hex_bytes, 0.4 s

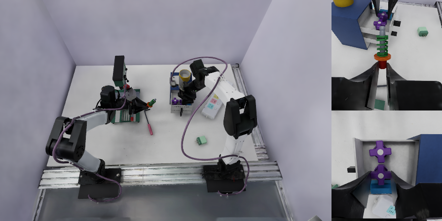R 98 809 544, -62 79 2, 2 -2 100, 37. L -97 790 493, 97 14 22, 22 0 -98, 16. Camera 954, 1 86 51, 100 -1 0

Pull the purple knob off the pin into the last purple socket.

80980B8047FC80F7F76E6800800800800800800FFF
